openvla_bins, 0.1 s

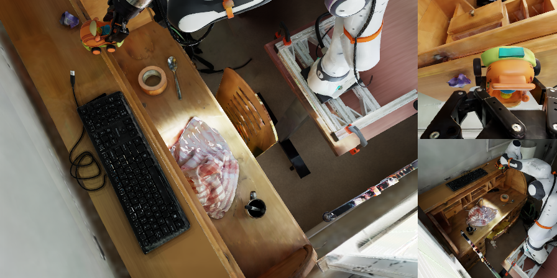R -289 -313 957, -62 31 72, 15 95 -27, 65. Camera 1335, 1 -29 -96

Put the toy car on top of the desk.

120 133 128 128 129 129 70
